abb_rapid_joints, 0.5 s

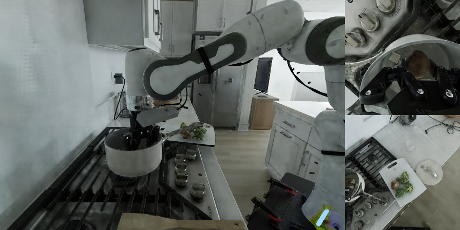R joints 49 25 -10 -93 3 117 39, 506 442 102, 0 -1 -100, 1 100 -1, 49. Camera 51 754 421, 67 -68 -30, -70 -71 2
MoveAbsJ [49.4,24.9,-9.7,-92.8,3.3,116.7,38.6], vmax, fine, tool0;
g_MoveTo 48.8;

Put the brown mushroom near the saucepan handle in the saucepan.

MoveAbsJ [49.2,25.8,-9.4,-92.1,3.8,117.6,38.5], vmax, fine, tool0;
g_MoveTo 49.3;
